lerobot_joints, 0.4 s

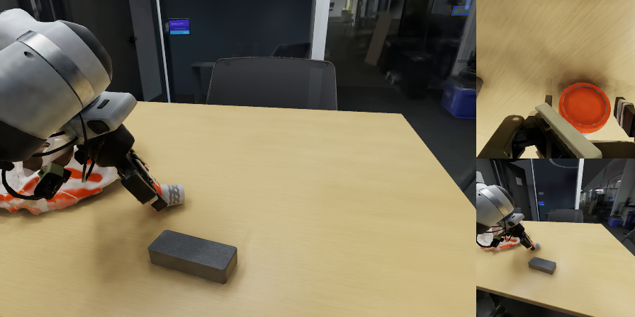R joints 0 5 13 -147 -76 159 113, 477 106 26, 41 -23 -88, 49 87 0, 67. Camera 172 -317 352, 71 54 -45, 60 -80 -2
{"j1.pos": 0.0, "j2.pos": 5.0, "j3.pos": 13.3, "j4.pos": -147.1, "j5.pos": -75.7, "j6.pos": 158.7, "j7.pos": 113.1, "grip.pos": 76}

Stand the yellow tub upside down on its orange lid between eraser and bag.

{"j1.pos": 0.0, "j2.pos": 4.5, "j3.pos": 13.3, "j4.pos": -147.5, "j5.pos": -74.8, "j6.pos": 158.5, "j7.pos": 112.8, "grip.pos": 100}
